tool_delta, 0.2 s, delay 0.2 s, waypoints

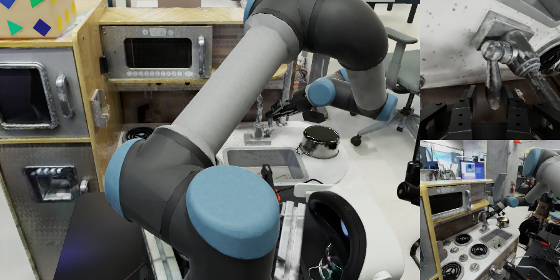R 226 640 1143, -67 64 37, -71 -43 -55, 30. Camera 726, 1 55 84, 100 -1 0

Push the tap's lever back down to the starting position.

R504485532499501537500
